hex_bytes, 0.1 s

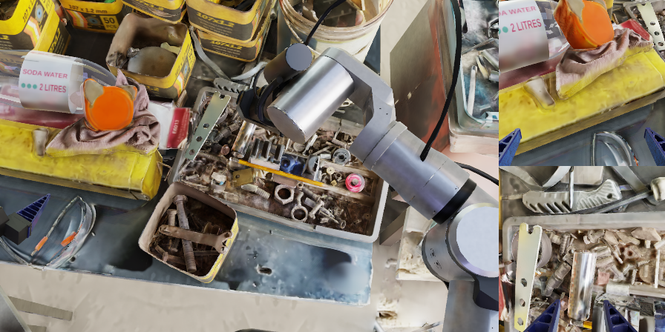R 17 849 397, -24 90 35, 91 33 -24, 37. L -365 775 259, 41 58 70, 86 1 -52, 103. Camera 949, 0 94 35, 100 0 0

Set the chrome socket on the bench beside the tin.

805807881800800800A4B800800800800800800000
